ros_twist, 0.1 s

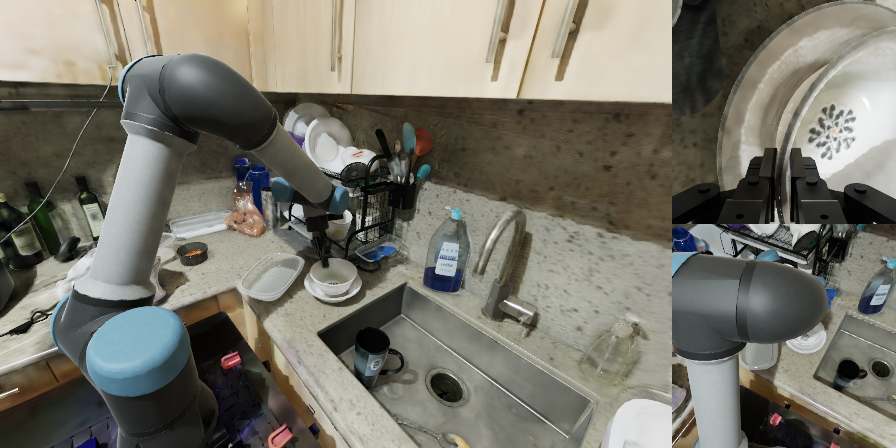R 516 192 74, -10 -41 -91, -24 -87 42, 6. Camera 3 -397 579, 63 66 -42, 73 -68 3

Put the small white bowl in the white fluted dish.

twist: {linear: {x: 0.003, y: -0.002, z: -0.010}, angular: {x: 0.00, y: 0.00, z: 0.00}}
gripper: {position: 0.000}
